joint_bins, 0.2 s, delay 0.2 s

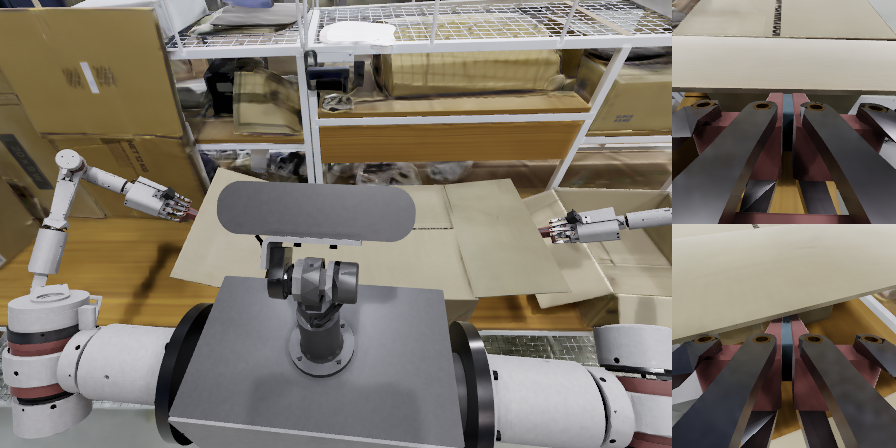R joints -64 24 72 -71 126 88 -86, 599 -487 270, 21 84 -50, 97 -25 0, 0. L joints 40 46 -76 -80 -106 102 57, 534 409 333, 6 -84 -53, -100 -7 0, 0. Torso joints 631. Base. Head 0 47. Camera -113 -43 981, 71 10 -70, 10 -99 -3

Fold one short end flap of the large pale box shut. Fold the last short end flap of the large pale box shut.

130 126 129 126 129 129 131 0 125 128 129 126 127 128 124 0 128 128 128 128 128 128
